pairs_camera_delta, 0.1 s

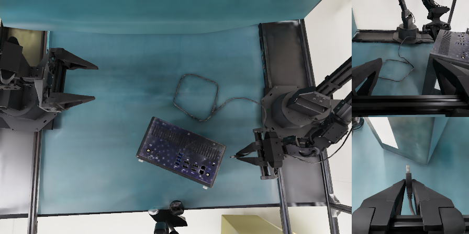R 208 127 711, -78 21 59, -7 -96 25, 7. L -209 -86 542, 99 4 10, -2 97 -23, 73. Camera 815, 4 -18 -98

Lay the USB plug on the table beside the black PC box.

R: position x=+0 y=+8 z=+17 rotation rx=+3.0 ry=+2.2 rz=+10.0 grip=-7 | L: position x=+0 y=+0 z=+0 rotation rx=+0.0 ry=+0.1 rz=+0.0
